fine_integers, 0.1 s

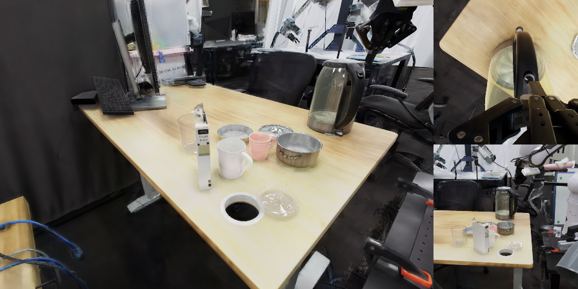R 376 -165 258, 22 -25 -94, 75 67 0, 0. Camera 204 527 340, 66 -57 -49, -67 -74 -2
37633,-16532,25787,11524,25783,-2022,0

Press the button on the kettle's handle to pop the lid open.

38061,-16869,23877,11491,25847,-1933,0
